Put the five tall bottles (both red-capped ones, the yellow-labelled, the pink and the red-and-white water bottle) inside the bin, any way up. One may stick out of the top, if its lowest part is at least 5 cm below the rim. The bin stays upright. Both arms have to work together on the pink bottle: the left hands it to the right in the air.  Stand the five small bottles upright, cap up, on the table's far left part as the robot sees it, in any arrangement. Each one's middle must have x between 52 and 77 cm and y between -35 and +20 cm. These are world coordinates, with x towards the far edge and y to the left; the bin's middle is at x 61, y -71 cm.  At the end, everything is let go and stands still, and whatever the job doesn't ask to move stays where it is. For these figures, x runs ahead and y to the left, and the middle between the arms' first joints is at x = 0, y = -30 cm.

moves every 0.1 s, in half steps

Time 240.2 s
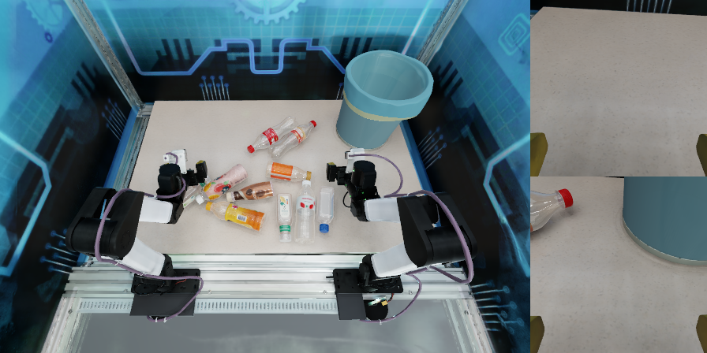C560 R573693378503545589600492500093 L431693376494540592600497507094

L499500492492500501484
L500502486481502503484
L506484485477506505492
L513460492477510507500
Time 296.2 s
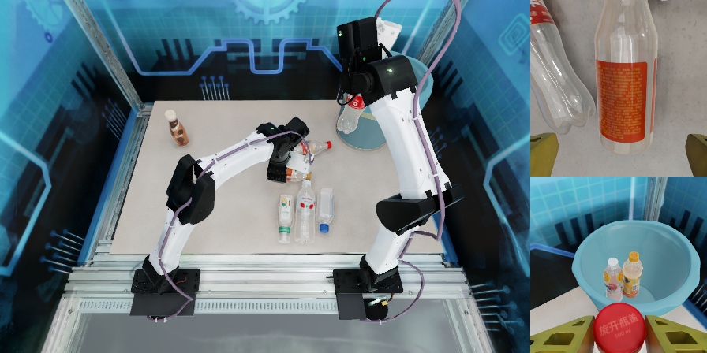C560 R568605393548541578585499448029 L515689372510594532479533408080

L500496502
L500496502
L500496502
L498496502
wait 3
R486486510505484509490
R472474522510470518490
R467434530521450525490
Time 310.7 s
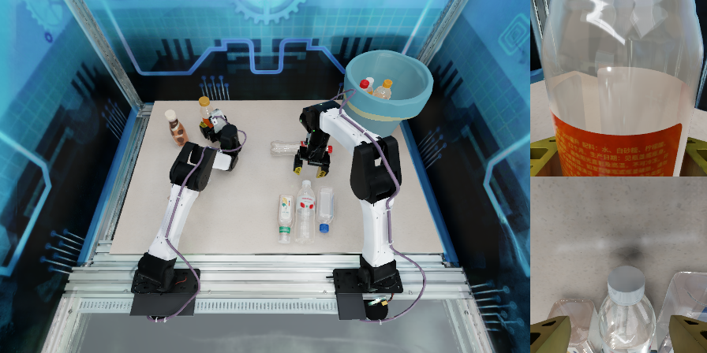C560 R538699365490595470599506487059 L440700435437500577577501563056

R502592474470494487500
R501558478479496491500
R503536482485496494500
R504520488490496497500
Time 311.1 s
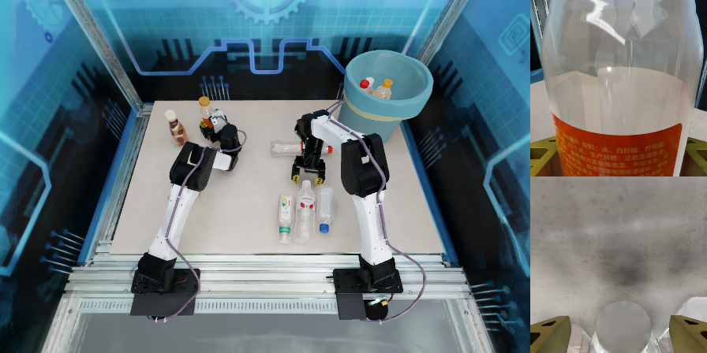C560 R538707363494592461599502488059 L440700435437500577577501563056

R504514488492498497500
R506514487492498497500
R504514486492498497500
R506514487492498497500
R506514487492498497500
R504512488492498497500
R504512488492498497500
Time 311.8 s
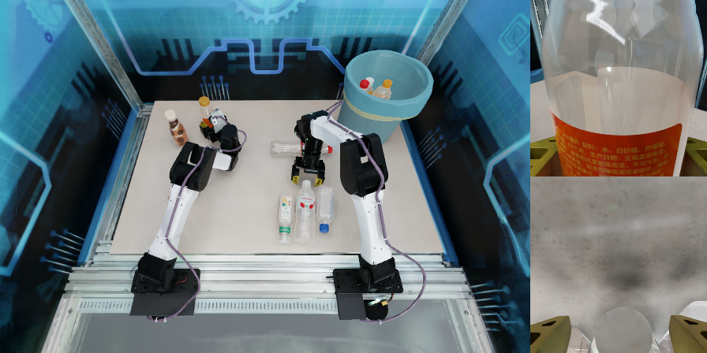C560 R538709362494591460599501488059 L440700435437500577577501563056

R503506490494498497500
R503500494
R503498496
hold
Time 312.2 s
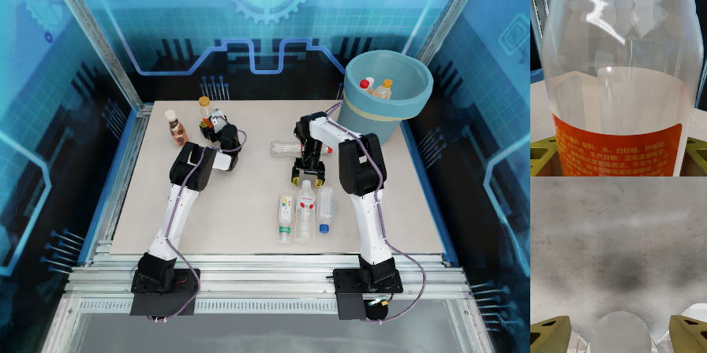C560 R538709361495591458599500488059 L440700435437500577577501563056

hold
hold
R500498500500500500460 L500500500500500500530
R500498500500500500460 L500498500500500498530
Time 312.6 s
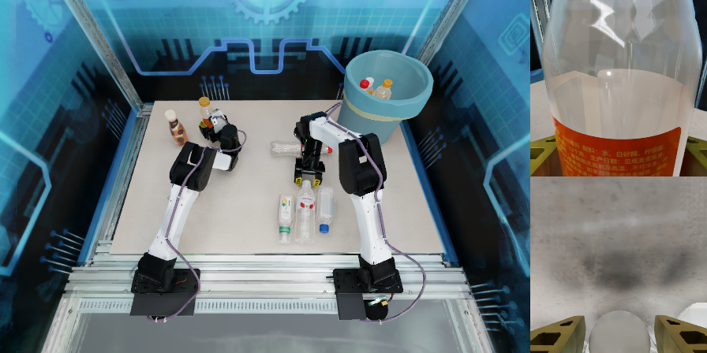C560 R538709361496591458599500489035 L440700435437500577577501563071

R500498500500500500460 L500500500500500498525
R500498500500500500471
R500498500500500500471
R500498500500500500471
hold
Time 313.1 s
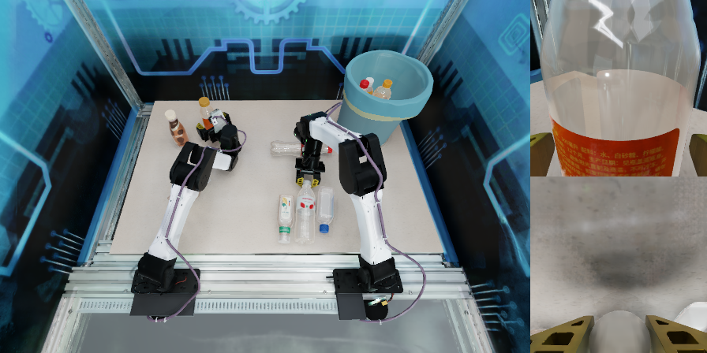C560 R538709361496591458599499489030 L440700435437500577577501563085

R503488496498500500490 L503496490500498500500
R505476493494500497490 L507492481500496500500
R507452497496496497490 L528486458493496505500
R507430505500494498490 L548476436486496510500
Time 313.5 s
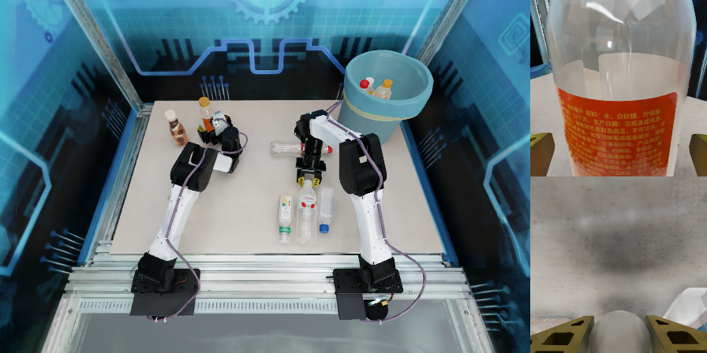C560 R539706361497590456599498489030 L443702432437502577577504563085

R509410520514488500490 L576464426465506531500
R515394524524482502490 L594454425444514548500
R523364534539480496490 L604462428420526573500
R530330543555478494490 L605480431403534593500
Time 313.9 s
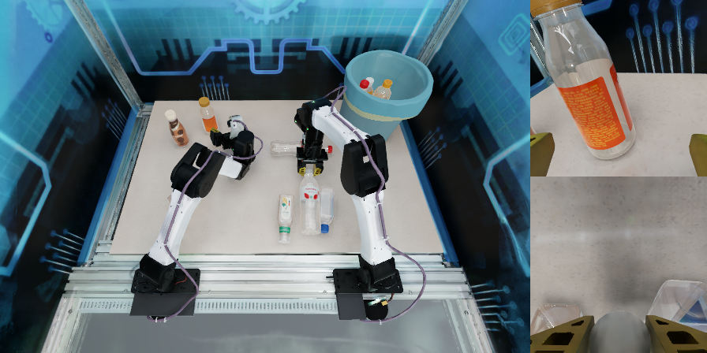C560 R539696368499595470600500497030 L460695421445508583580534549085

R540306555569486488490 L602498426397544606500
R548302556573496485490 L600516424396554612500
R558310557574510479490 L598524413398562612500
R566320556574518477490 L597526407403570611500
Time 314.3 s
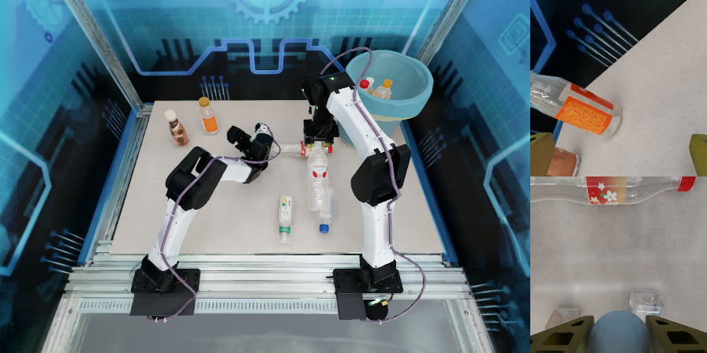C560 R544669380505600508600495500030 L479693410461524589559581504085

R573320555576528477490 L590526394409576612500
R577314554582534478490 L584524385413580610500
R581300552590538481490 L576524372419586609500
R583290553598542482490 L569524363423592608500
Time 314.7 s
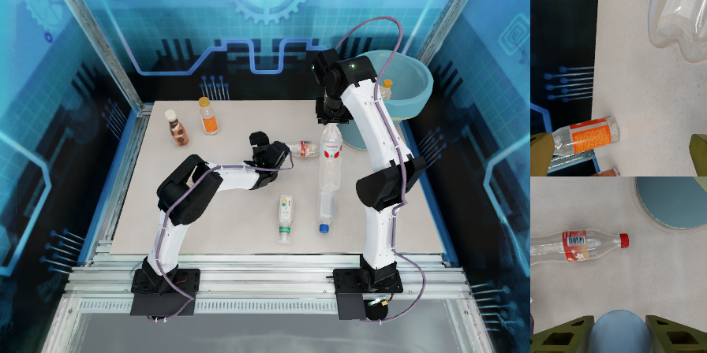C560 R553647387520590538598485486030 L496692394482544588507590457085

R583278553605544485490 L561520347428598605500
R581266554613548488490 L554516340432602601500
R574272547614548493490 L546512329439608598500
R569278537614548497490 L539512322442612594500
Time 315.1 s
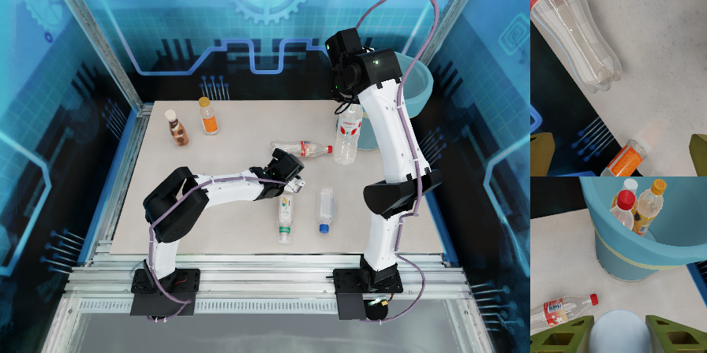C560 R563626391536571561593482467030 L508691374499562579454570445085

R554316518597540502490 L529510314449612587500
R539350508580532506490 L522508311452614580500
R521392507559522509490 L515500316459610569500
R509422509543514510490 L510492324465606560500
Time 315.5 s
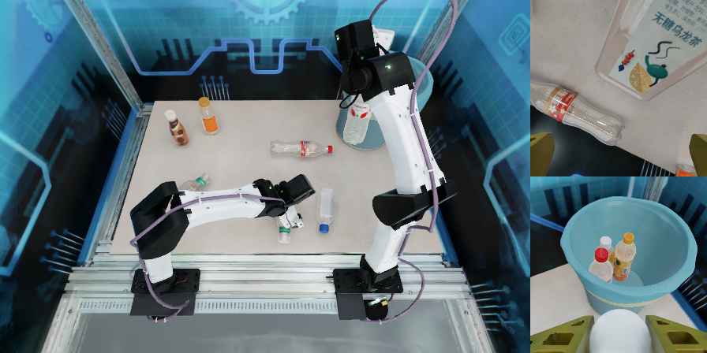C560 R569611392547550573587488452030 L518689343516580557408534478085

R505436509537510511490 L506490353475588545500
R505440507534508513490 L503490381481572534500
R505440507534508513490 L499502427487546522500
R505438507534506513490 L494510459491528517500
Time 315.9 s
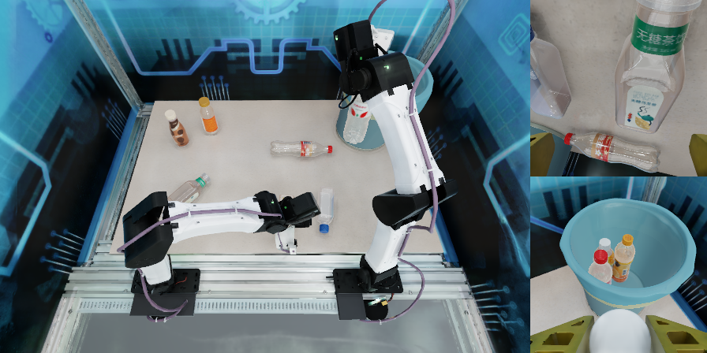C560 R569611392548549572587487451030 L521688327523587544403522508085

R505436505534506513490 L489510480496514514500
R505436505534506513490 L486508488496510512500
R506438503532506513490 L484508487496508512500
R503446505529506510490 L484508487496508512500
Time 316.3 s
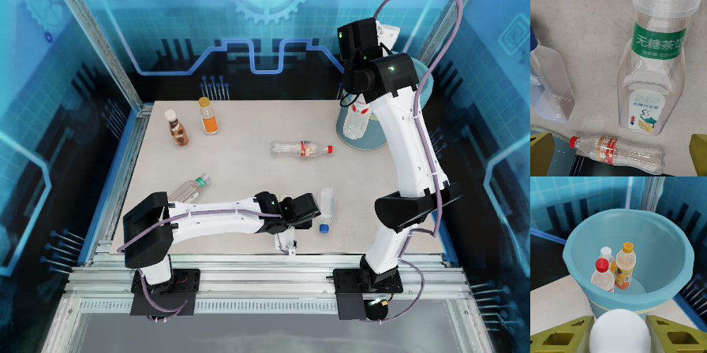C560 R570607392548545575586493449030 L522688326524587544403521510085

R501464510521504509490 L483508489496506512500
R496482516513502506490 L483508489496506512500
R494494515508500503490 L485506490497504510500
R494498511 L489504492497504508500
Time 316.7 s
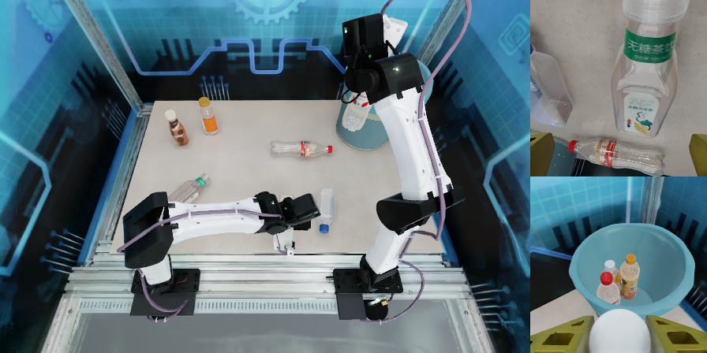C560 R570602392548540578585500448030 L520689325522588543402519512085

R497504508 L493502495
R497508506
R497510504
R498508502 L502496502
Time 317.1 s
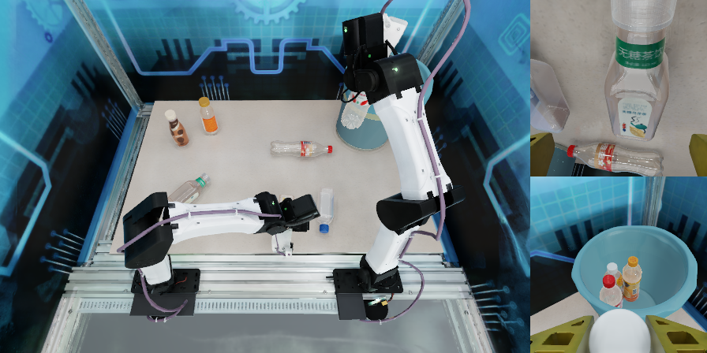C560 R570602393548540578585501447030 L520689325521589541402517513085

R498506502 L502496502
R498506502 L504496503
R498506502 L504496503
R498506502 L504496503
R498506502 L504496503
R500506502 L502498502
R500506502
R498506502
R498506502
R495480507513500510490 L499518510497490504500
R492454513527502520490 L495536518495480507500
R500412516550504530490 L494572525491474517500
R509374520569508539490 L489612533488472527500
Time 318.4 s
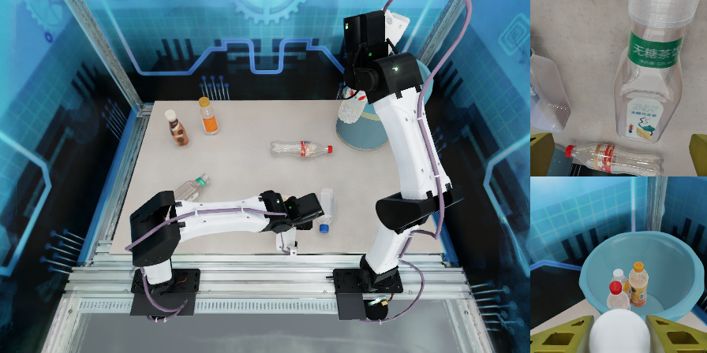C560 R569600394547537580584507447030 L522690326520589541402517509085

R539368520572516533490 L481622534487476530500
R570366516569526526490 L478610529490482529500
R606394522555536512490 L481574519495488519500
R625422527542544500490 L484552512496490514500
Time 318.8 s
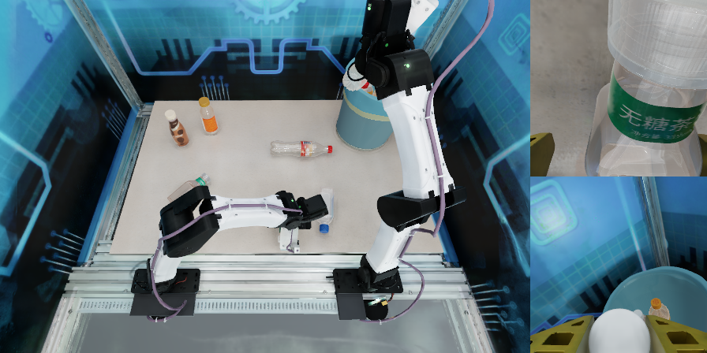C560 R578585399554518582576532443030 L521706330505593537400505501085

R623486546514542488490 L483536508498492512500
R612532563493538479490 L485530508499492510500
R594572577473528476490 L483528508499494510500
R584590577465520477490 L481530507499494510500
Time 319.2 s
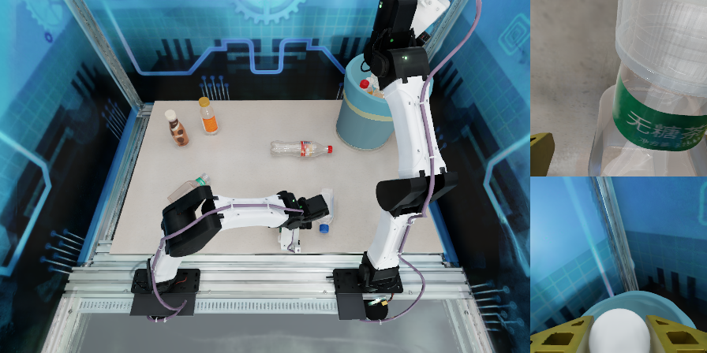C560 R594594410570517569566520428030 L522706330505593537400505501085

R571596577464512483490 L479530505499494510500
R566596574468506487490 L479530505499494510500
R561594568473500494490 L481526505499494510500
R555600565474496500490 L483518504499496508500
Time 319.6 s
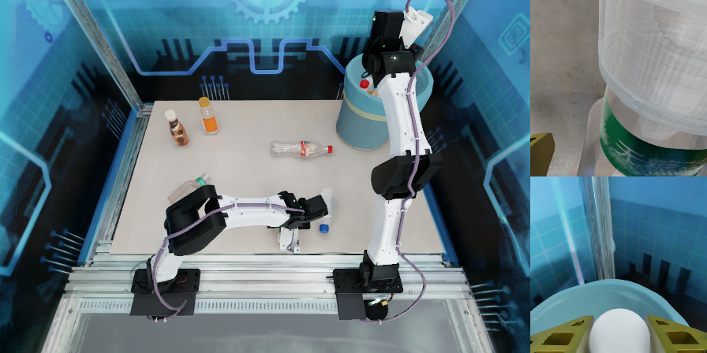C560 R604613422576525561562501422030 L520709330502593536400502499085

R546596557479494505490 L488508502501496504500
R539594550481494507490 L494500501
R535594539480494509490 L496500501
R533594533482494510490 L496500499
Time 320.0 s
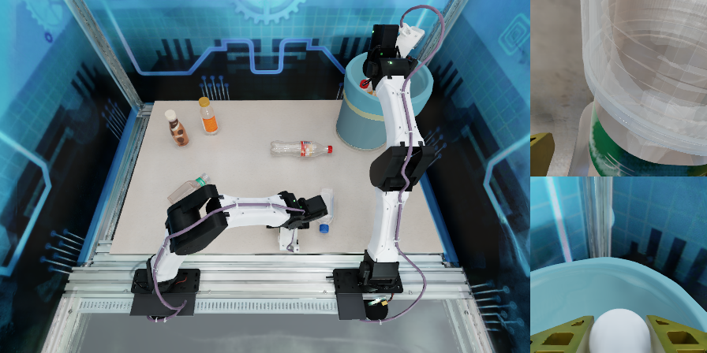C560 R610630430575533557562493422030 L520710331500593537400502497085

R536592528486498512490 L496500497
R541596524488502514490 L496500497
R545594521495508518490 L496500497
R548590517503512521490 L496500497
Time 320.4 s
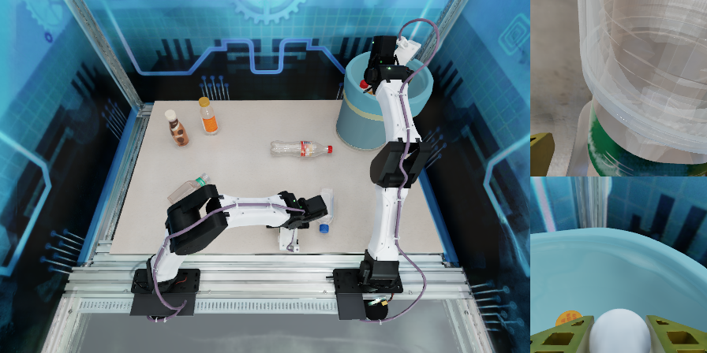C560 R616643433575540552560490421030 L519710331500593537400501497085

R546556505515516522490 L496500497
R543528496523520522490 L496500497
R533526497518516517490 L498500498
R525534498510512514490
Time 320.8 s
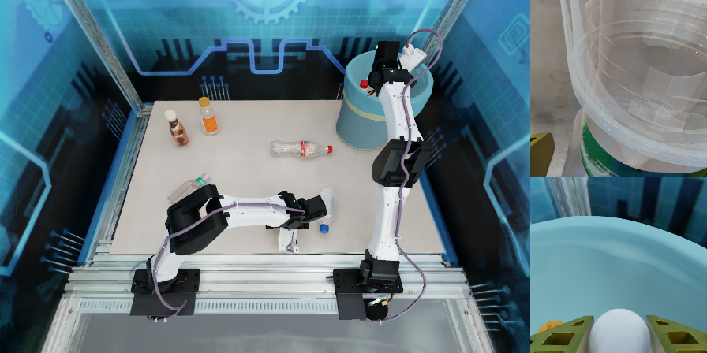C560 R620648432576542549554499416030 L519710331500593537400501497085

R518540501501508508490
R518544503495504505490
R516536500495504505490
R516524498
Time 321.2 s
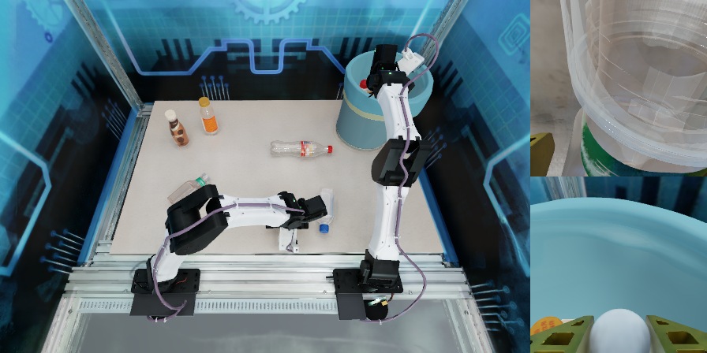C560 R620652433576543548553500415030 L519710331500593537400501497085

R517516496
R517512496
R517508496
R517506496
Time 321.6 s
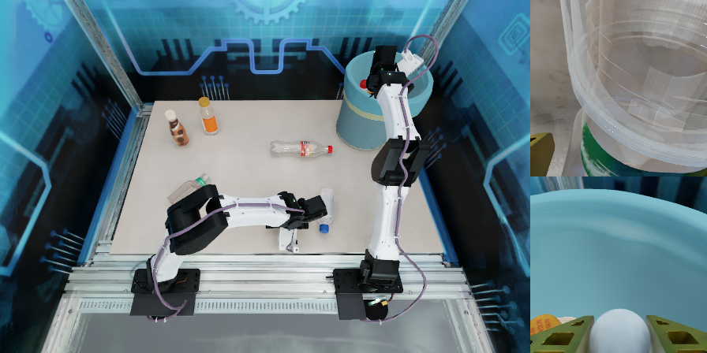C560 R621653432577544547552499415030 L519710331500593537400501497085

R514506498
R508504499
hold
R495500503
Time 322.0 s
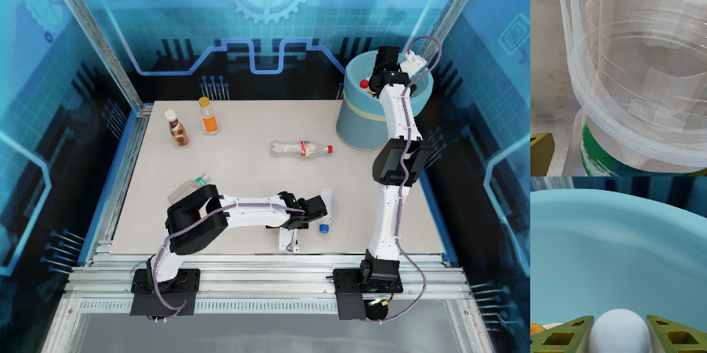C560 R623654432577545545551499414030 L519710331500593537400501497085

R495498503
R495498503
hold
hold
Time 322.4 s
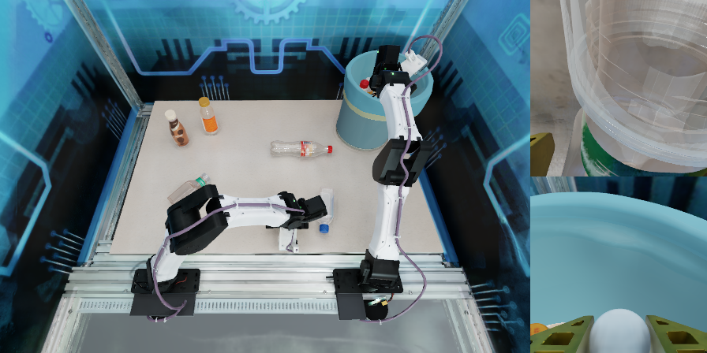C560 R623653432577545546551500414030 L519710331500593537400501497085

hold
hold
hold
hold
hold
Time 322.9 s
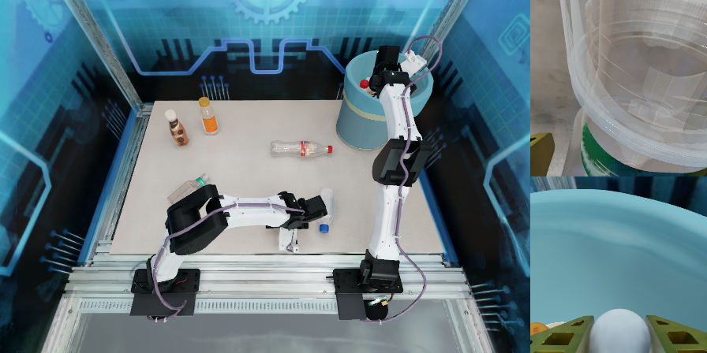C560 R623654432576545546551500414030 L519710331500593537400501497085

R500500500500500498527 L500498498500500500460
R500500500500500498527 L500498500500500500460
R502500500500500498523 L500498500500500500460
L500498500500500500460
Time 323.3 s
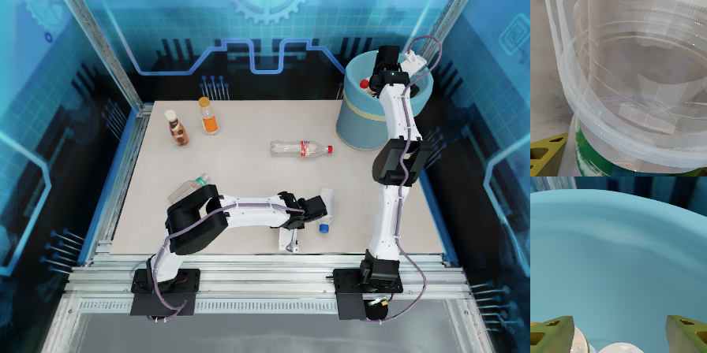C560 R623654432576545546551500414055 L519710331499593537400501497056

L502498500500500500460
L502498500500500500460
R498484498 L494490497498500502490
R495468495506500499500 L491480493497500506490
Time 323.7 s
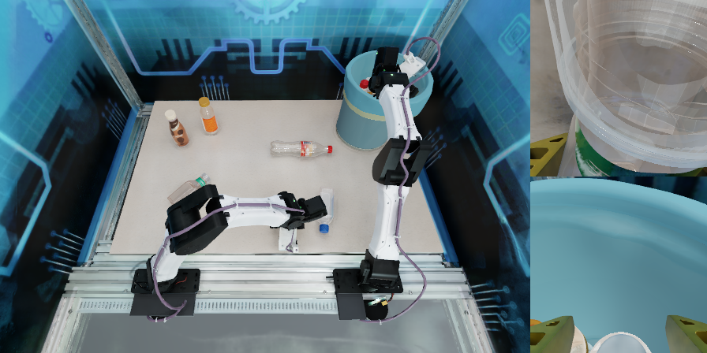C560 R623655432576546545551499414055 L519710331499593537400500497056

R481436491511496496500 L490456499498492500490
R470404485515494494500 L497432508499486492490
R434364478510480487500 L501414545502466474490
R403326472509466481500 L503406577504448458490
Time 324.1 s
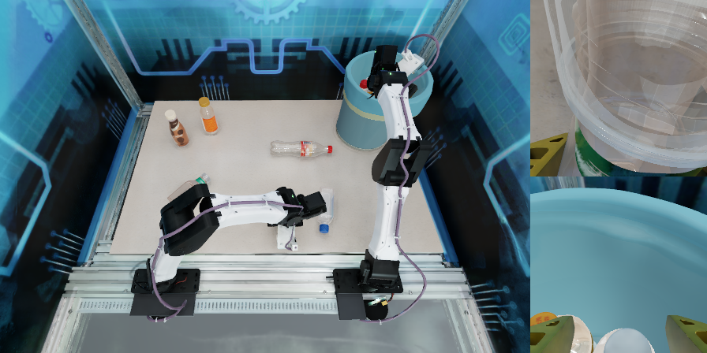C560 R618650432575544549556497417055 L516703332498593536401502490056

R373320455494452473500 L480412620506426444490
R361336443481442465500 L463418644506412434490
R361390427458436457500 L455422653507406426490
R363440415439430450500 L453426655510404419490
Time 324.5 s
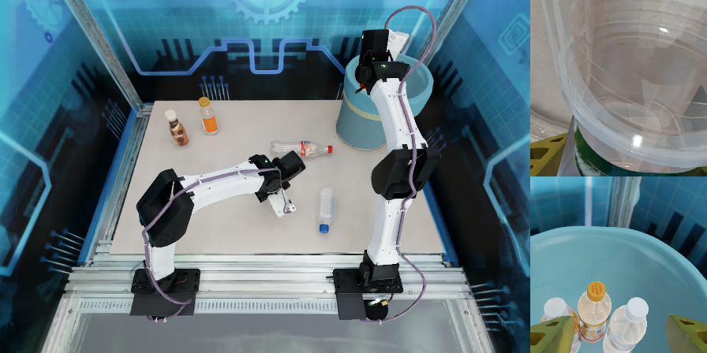C560 R597630424566539564575478437055 L504691355503591541418526448056

R370488396422426442500 L449428650513408413490
R372516378411422434500 L446428648515410411490
R383534359409418432500 L442418647520414408490
R393536351413416431500 L440408649526418405490
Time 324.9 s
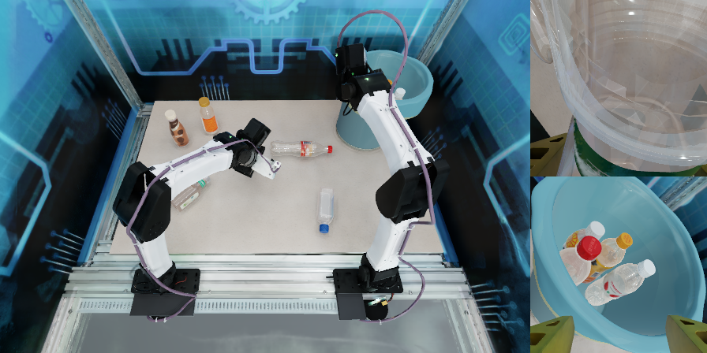C560 R576635407553550569576437487055 L488683376510586550465550421056

R408540343419412431500 L432400644530424403490
R417542340425410432500 L426392643537428402490
R425548337429406435500 L421382636541434403490
R431554338433404435500 L416374631546438406490
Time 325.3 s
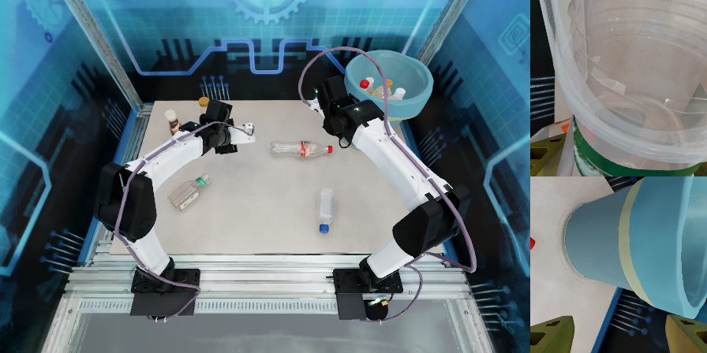C560 R561644383539561569545422543055 L469674394515575565520562424056

R439564335437398436500 L407364624550446408490
R448570335441396437500 L402356617556450411490
R456576332447390438500 L393352606559456414490
R460578334450388440500 L387348596563462418490
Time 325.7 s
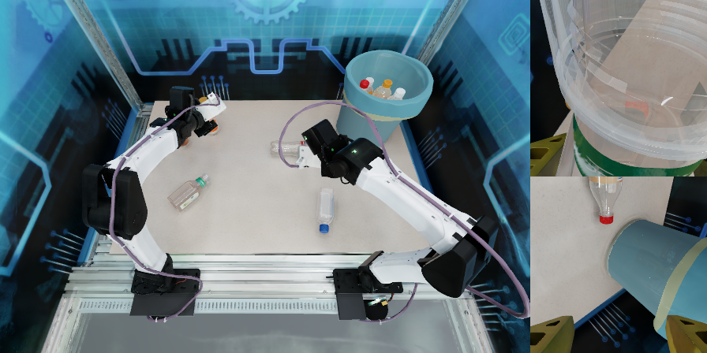C560 R551656358523570568488433573055 L448662409514557581563558448056

R470588334454384441500 L379348583566466423490
R478592337456382443500 L372350574567470427490
R491604341460380445500 L363372563567474433490
R499608346463380448500 L358392556564476437490
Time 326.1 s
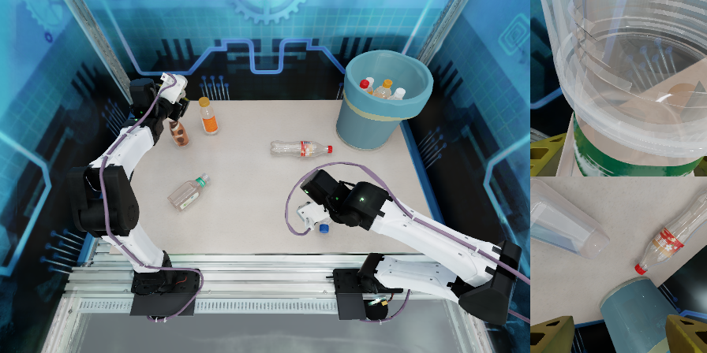C560 R547671333504579561431457559055 L423649417507535594588542478056

R505604367470394455500 L361440548553480443490
R507596386475406464500 L368486543542484450490
R511576427481438475500 L388546536525490453490
R511560455486462484500 L403580530517492456490
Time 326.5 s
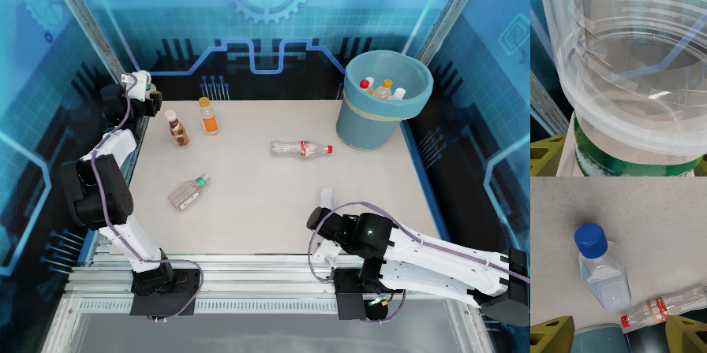C560 R548686318494585552407477527055 L399653421498525597598521497056

R505534479491482493500 L422608523510496459490
R502516484494490497500 L433624516506496462490
R500504488494494499500 L448630509503498466490
R502502488494494499500 L457630502502498470490
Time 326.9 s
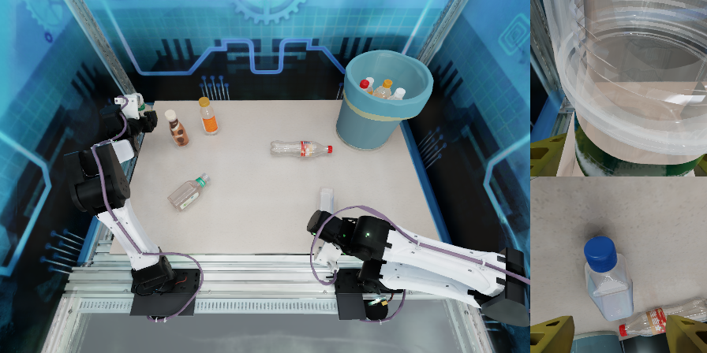C560 R549689317494586550405480524055 L387679420496535593600501504056

R504502488494496499500 L471604502507500479490
R504502488496496499500 L481578505512500488490
R504502488 L492542511515504494490
R504502488 L496518514518504499490
